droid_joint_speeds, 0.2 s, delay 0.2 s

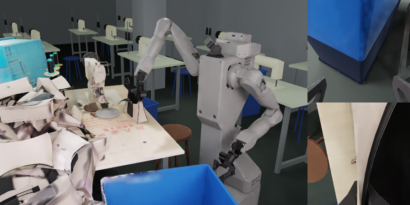R joints -2 -134 48 125 -49 -13 33, 270 -546 105, 0 1 -100, 91 -42 -1, 9. L joints -48 5 2 -124 6 19 -1, 310 251 -133, 84 0 -54, 0 -100 0, 89. Torso joints -447. Base. Head -46 48. Camera 1607 1102 879, -63 -70 -34, -74 67 0

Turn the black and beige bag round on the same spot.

[0.00, 0.00, 0.00, 0.00, 0.00, 0.00, -0.01, 0.50, 0.00, 0.00, 0.00, 0.00, 0.00, 0.00, 0.00, 0.01, 0.000, 0.000, 0.000, 0.00, 0.00, 0.00]
